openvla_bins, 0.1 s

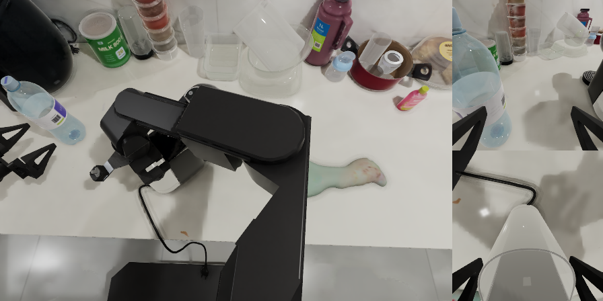R -194 29 639, 0 39 92, -65 -70 30, 99. L -472 -33 643, 56 -67 49, 83 51 -24, 98. Camera 761, -2 -39 -92

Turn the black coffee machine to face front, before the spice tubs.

127 126 118 126 127 126 255 128 128 128 128 128 128 255
